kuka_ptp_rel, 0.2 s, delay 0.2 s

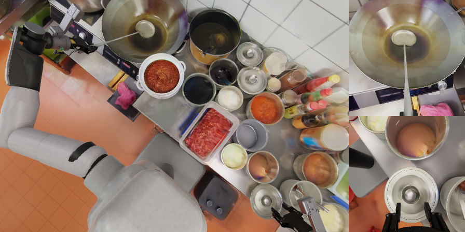R joints 65 114 -77 -113 39 29 68, 248 -410 389, 12 35 -93, 80 -59 -12, 42. L joints 56 61 -65 -85 -27 43 -61, 296 640 379, 53 -7 -85, -14 -99 0, 16. Camera 173 63 1187, 13 10 -99, 63 -78 0

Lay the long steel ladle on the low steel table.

R: GRIP(43.0)
L: PTP_REL {A1 1.96, A2 -2.23, A3 -5.72, A4 -2.32, A5 1.18, A6 2.55, A7 -2.51}
L: GRIP(0.0)
